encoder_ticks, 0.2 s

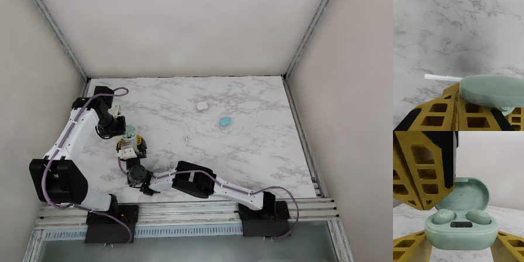R joints 77 158 106 73 65 -27, 290 242 123, 97 16 15, 15 -98 11, 57. L joints -2 87 75 -68 3 -13, 295 278 154, 16 -7 -98, 15 -98 10, 1. Camera -147 -17 938, 50 -2 -87, -3 -100 1
2929,3843,3258,2879,2789,1746,57,2022,3033,2898,1269,2082,1901,1

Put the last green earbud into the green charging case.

2930,3861,3259,2857,2796,1743,16,2012,3033,2912,1260,2117,1892,2
